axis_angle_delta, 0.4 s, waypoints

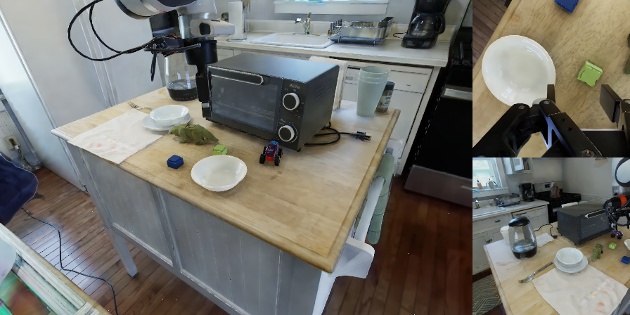R 514 -158 146, -14 -11 -98, 82 55 -18, 51. Camera 22 -557 413, 70 45 -55, 52 -85 -4

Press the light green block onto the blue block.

position: 2.7 -0.7 -7.4; rotation: 0.18 -0.38 -0.91 24.6; gripper: 5.1
